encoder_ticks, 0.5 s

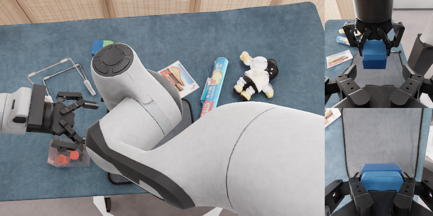R joints 14 0 27 -137 -2 138 85, 383 67 186, 2 0 -100, -100 -2 -2, 59. L joints -27 -13 44 -153 -53 111 94, 369 163 231, 0 -87 -49, -100 0 0, 85. Camera 140 1 872, 38 -2 -93, -5 -100 0
2202,2050,2351,491,2030,3618,3013,59,1742,1901,2546,312,1442,3307,3123,85

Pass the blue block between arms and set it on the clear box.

2204,2024,2353,483,2066,3591,3006,20,1740,1912,2549,318,1442,3302,3127,85
